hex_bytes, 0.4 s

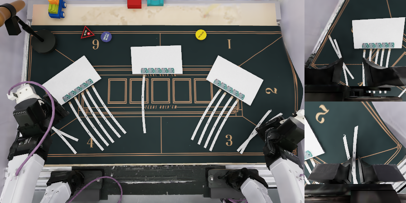R 473 796 -10, 50 77 39, 61 1 -79, 20. L -374 737 51, -36 78 51, 82 1 57, 65. Camera 813, 1 99 12, 100 -1 0

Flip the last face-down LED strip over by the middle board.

800800800800800800CC77A96887E48927FD7624E6
